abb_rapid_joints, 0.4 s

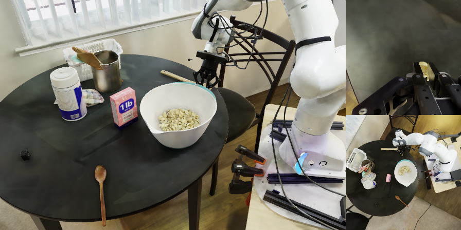R joints -40 42 -7 -107 37 117 14, 417 -299 34, 5 60 -80, 99 4 9, 15. Camera 185 801 839, 25 -72 -64, -95 -32 0
MoveAbsJ [-40.2,41.7,-7.0,-106.8,36.7,116.9,14.1], vmax, fine, tool0;
g_MoveTo 14.5;

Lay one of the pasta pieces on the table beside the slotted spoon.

MoveAbsJ [-40.0,43.2,-7.3,-105.3,36.5,117.1,15.1], vmax, fine, tool0;
g_MoveTo 28.7;
